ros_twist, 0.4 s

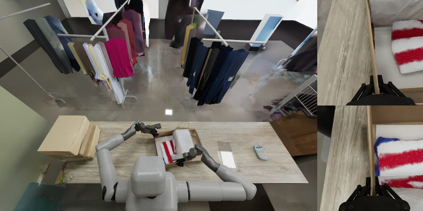R 215 -196 91, -9 46 -88, 98 18 0, 7. L 490 -34 90, 11 -63 -77, -98 -18 0, 7. Camera -49 -28 1214, 63 -1 -78, 0 -100 1

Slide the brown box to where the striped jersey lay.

right_twist: {linear: {x: 0.019, y: 0.067, z: -0.001}, angular: {x: 0.01, y: 0.00, z: 0.17}}
right_gripper: {position: 0.000}
left_twist: {linear: {x: -0.008, y: 0.112, z: -0.001}, angular: {x: 0.00, y: 0.00, z: 0.16}}
left_gripper: {position: 0.000}
